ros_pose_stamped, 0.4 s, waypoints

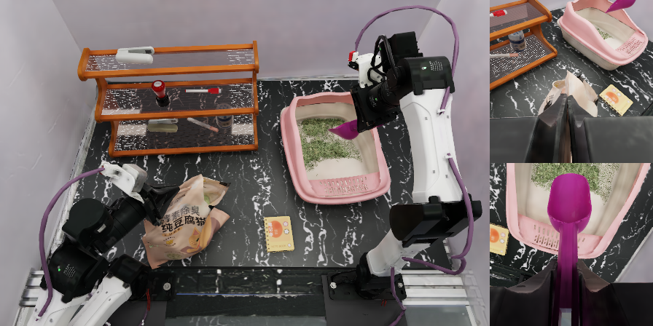R 319 -273 296, 41 15 -90, 39 -92 3, 20. L 160 175 277, 77 -63 -9, -62 -77 15, 3. Camera -166 10 934, 51 1 -86, 0 -100 -1
right_pose: {position: {x: 0.3188, y: -0.2727, z: 0.2960}, orientation: {x: -0.955, y: -0.195, z: -0.222, w: 0.031}}
right_gripper: {position: 0.0205}
left_pose: {position: {x: 0.1598, y: 0.1747, z: 0.2773}, orientation: {x: 0.713, y: -0.197, z: 0.615, w: 0.274}}
left_gripper: {position: 0.0026}

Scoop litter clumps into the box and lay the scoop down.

right_pose: {position: {x: 0.3187, y: -0.2727, z: 0.2960}, orientation: {x: -0.955, y: -0.195, z: -0.221, w: 0.031}}
right_gripper: {position: 0.0000}
left_pose: {position: {x: 0.1603, y: 0.1701, z: 0.2839}, orientation: {x: 0.702, y: -0.193, z: 0.621, w: 0.289}}
left_gripper: {position: 0.0000}
